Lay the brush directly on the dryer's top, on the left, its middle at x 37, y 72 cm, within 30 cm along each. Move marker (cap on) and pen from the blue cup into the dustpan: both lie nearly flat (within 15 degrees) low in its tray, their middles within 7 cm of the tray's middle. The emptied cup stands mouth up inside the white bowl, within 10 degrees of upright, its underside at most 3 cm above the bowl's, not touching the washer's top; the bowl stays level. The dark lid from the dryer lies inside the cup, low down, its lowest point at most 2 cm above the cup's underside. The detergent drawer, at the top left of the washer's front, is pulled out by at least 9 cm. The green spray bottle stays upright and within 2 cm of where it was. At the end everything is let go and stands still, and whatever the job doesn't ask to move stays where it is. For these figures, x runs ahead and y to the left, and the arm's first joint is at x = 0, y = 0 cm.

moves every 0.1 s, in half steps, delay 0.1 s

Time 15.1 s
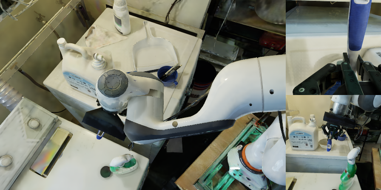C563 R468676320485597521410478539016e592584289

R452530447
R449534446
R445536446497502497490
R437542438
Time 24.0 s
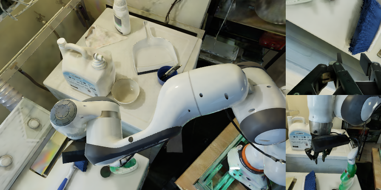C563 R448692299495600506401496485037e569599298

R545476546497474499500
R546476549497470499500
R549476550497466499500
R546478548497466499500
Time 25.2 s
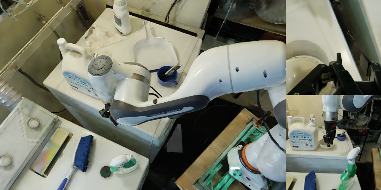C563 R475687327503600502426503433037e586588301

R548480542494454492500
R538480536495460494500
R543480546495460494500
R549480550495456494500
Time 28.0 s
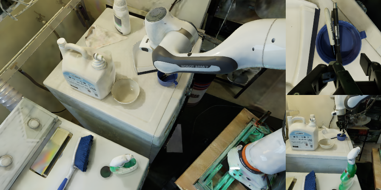C563 R529684378522597507537498407037e602582299

R505486541504478500500
R502486539504480500500
R501486537506482499500
R499486538506482499500
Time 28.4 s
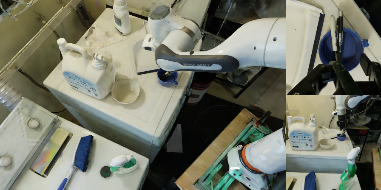C563 R532684381522597508543497410037e602582299

R499486538504482500500
R495486533504484500500
R492486530504488500500
R487486525505490502500
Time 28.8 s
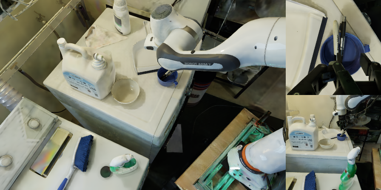C563 R533684382522597508546497411037e603582299

R485486524505490502500
R485486524505490502500
R487486524505490502500
R488488521504494500500
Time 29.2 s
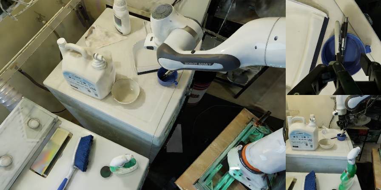C563 R533684383522597510548498413037e603582299

R490490516
R492492510
R493496508
R494500505
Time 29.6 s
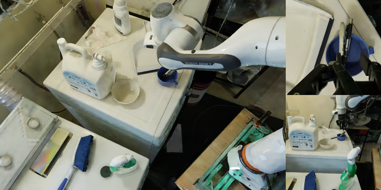C563 R532682385521597512550500413037e603582299

R496504502
R498506501
R497506499
R497504499
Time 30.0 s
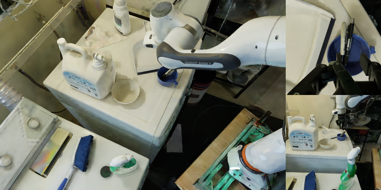C563 R532682386521597512550500413037e603582300

hold
hold
R503498497
R503498497
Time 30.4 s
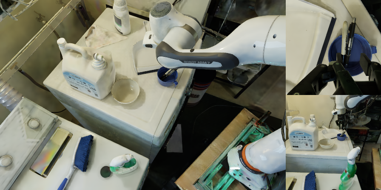C563 R531683386521597512550500413037e602582300

R502498495
R501498497
hold
hold
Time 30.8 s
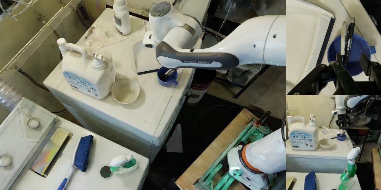C563 R532682386521597511550499413037e602582300

hold
R506528489
R512554477
R513560476
R511570491
R508572507
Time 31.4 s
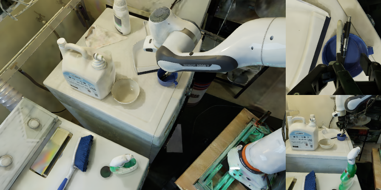C563 R533688383524597510550497413037e602583301

R509572516504500505500
R510574517502500505500
R509564516502500505500
R507554515502500505500
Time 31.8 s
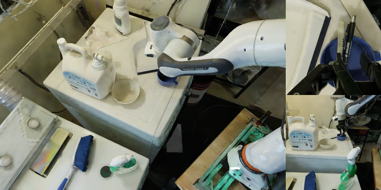C563 R535697385524597510550496414037e601584304

R503540512504500505500
R502532510505500506500
R501522508505502506500
R501514508505502506500
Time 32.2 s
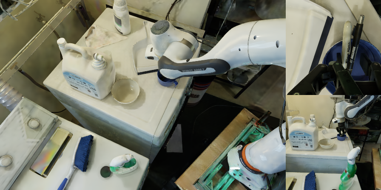C563 R535702386524597510551497414037e600585307

R501510508504502505500
R501510506502500505500
R501510506502500505500
R500510504502500505500
R500510504502500505500
R500510504502500505500
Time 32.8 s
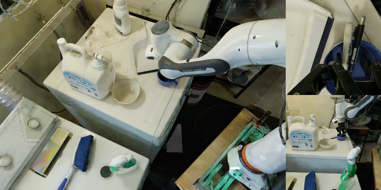C563 R535702386523597511550497414037e600585307

R502510504
R503508501
R502504499
R502500499501500502462
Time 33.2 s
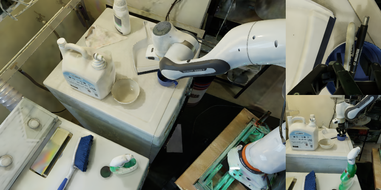C563 R535703387522597511550499414037e600585307

R502498499500500500462
R502496499500500500465
R501496497500500500475
R501496497500500500478
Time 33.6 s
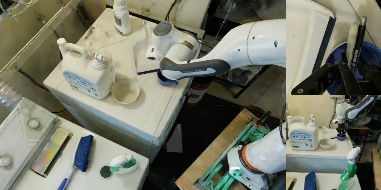C563 R535703387521597511550499414022e600585307

R501496497500500500478
R501496497500500500478
R501496497
R501496497
R501496497
R501498497
R507470501
R516444506497500503490
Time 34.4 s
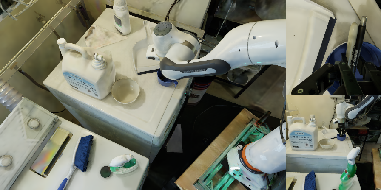C563 R535703387521597512550500414021e601584306

R521420508495500504490
R526406508494500505490
R515398509485500516490
R501396513477498528490
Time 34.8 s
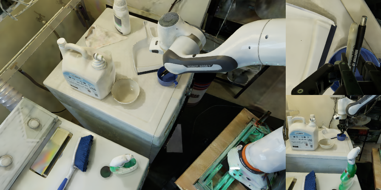C563 R538691389517598511549501413021e604582301

R496426511480498524490
R498456510487498515490
R495484502491496504490
R491498495492496501490
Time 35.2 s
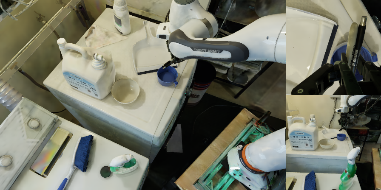C563 R539682391507600507549502413021e606581297

R491500495491496500490
R491500495491498500490
R490498498494498501490
R490500502
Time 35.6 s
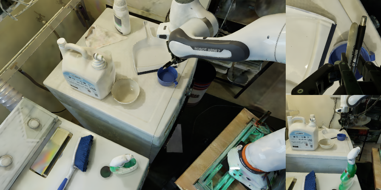C563 R538681390507600504550500413021e606581297

R491502504
R495504504
R497504503
hold
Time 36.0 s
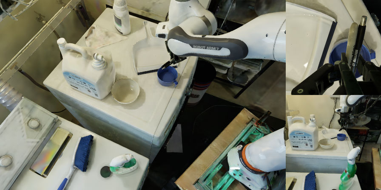C563 R537682390506600503550499414021e606581299

hold
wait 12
R484504523496502506490
R466512546491502515490
R454518558489504520490
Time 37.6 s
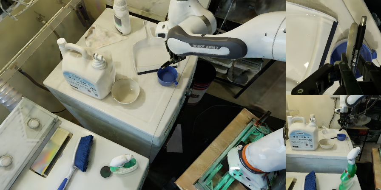C563 R536681392504600502550500413021e605582301

R441528575487504524490
R434536587485504524490
R432536588487502524490
R429542591486504526490
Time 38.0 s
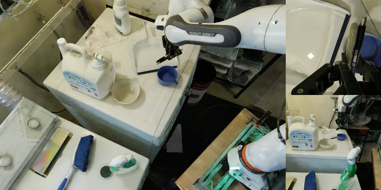C563 R530684400494600496548499412021e603585310

R429546591486504528490
R433546585486504528490
R438558583490502522490
R444566576495502518490
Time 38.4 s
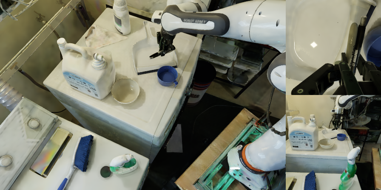C563 R522689409483598489546498411021e600592321

R450562564497502512490
R456562553498502510490
R462556543501500508490
R465552535503500507490
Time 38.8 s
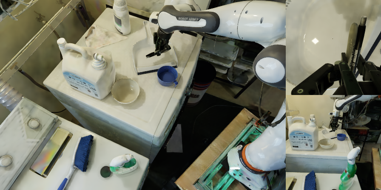C563 R518697415480597486546497411021e598598329

R470546531502500505490
R473540528
R477532528
R481530526
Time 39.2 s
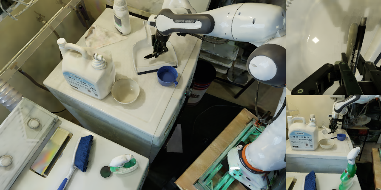C563 R516702416479597486546497411021e596601332

R484528523
R486530522
R486530522505500502490
R487528519505500502490
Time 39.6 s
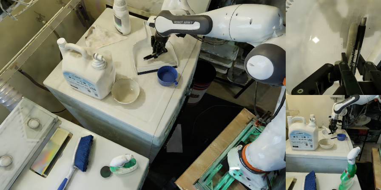C563 R516705417479597485545497411021e596602334

R487526519
R489522520
R491518519
R491516519
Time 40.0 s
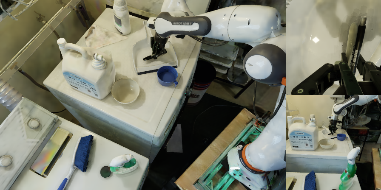C563 R515706417478597485545497411021e596603334

R491514519505500502490
R491514519505500502490
R492514517
R494510511
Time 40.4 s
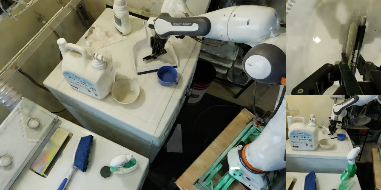C563 R515707419478597487545498411021e595603335

R496504506
hold
hold
hold
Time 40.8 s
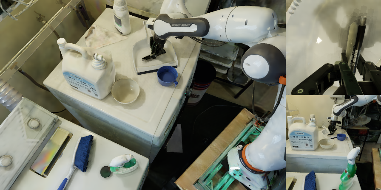C563 R514708419478597488546499411021e595604336

hold
hold
hold
hold
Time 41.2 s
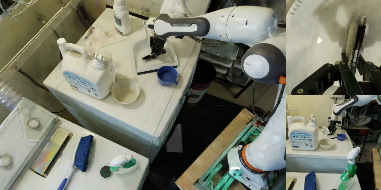C563 R514708420477597488545499411021e595604336

hold
hold
R501500497500500500519
R501500497500500500519
R501500497500500500518
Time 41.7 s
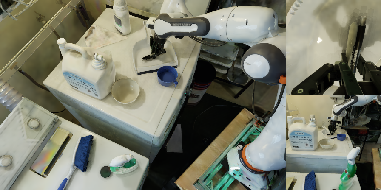C563 R514708420477597488545499411029e595604336

R502500499500500500511
hold
hold
hold
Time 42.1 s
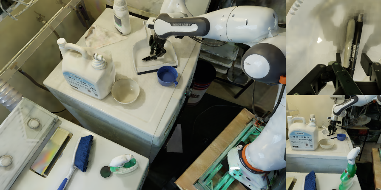C563 R514708420477597488545499411040e596603335

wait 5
R501468497
R501438497
R506410484501504497500
R513390466499508494500
R522404437500516491500
R532426415501520488500
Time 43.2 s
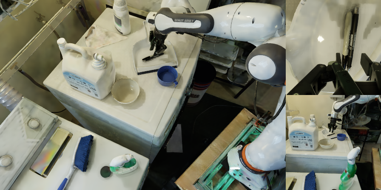C563 R514696419477597490543501410040e597599331

R540452399501522487500
R546468392501524487500
R546476392502524486500
R542480402504522489500
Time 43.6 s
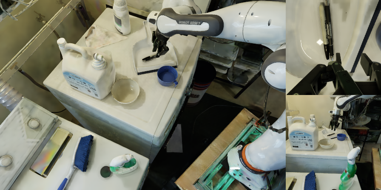C563 R517690405482598492535498406040e600591320

R542482402508528488490
R542482402510536484490
R537486422509532487492
R536484420509532487500
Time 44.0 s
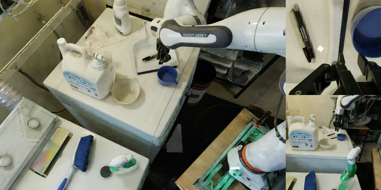C563 R521688393488599496523499403030e602585308

R538486419509532487500
R537486422509532487500
R533486428509528487500
R531486438508524490500
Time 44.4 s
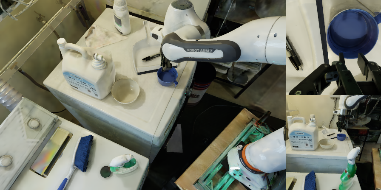C563 R525687382494600500509500400030e605581298

R527488448507520492500
R525490458506518495500
R521490464506516495500
R517492470505514496500
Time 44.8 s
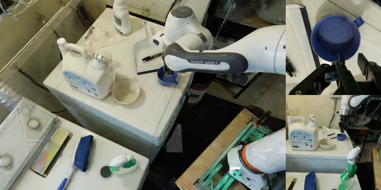C563 R528687375498600502502502400030e607580292

R514492474505512498500
R513492475504510498500
R513490476504510498500
R512490477504510498500
